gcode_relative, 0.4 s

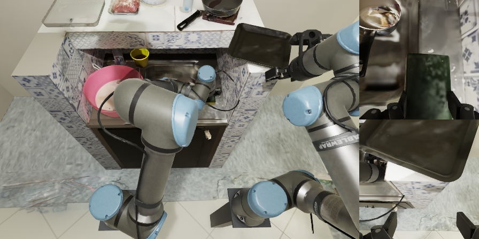R 367 -334 579, 48 2 -88, 3 -100 0, 88. L 582 -155 212, 35 -21 -91, 0 -97 22, 59. Camera -116 42 1085, 53 -2 -85, -2 -100 2

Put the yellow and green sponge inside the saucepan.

T2 G91 G1 X43.0 Y37.2 Z-2.6 A-2.5 B-2.1 C24.6 S19.0
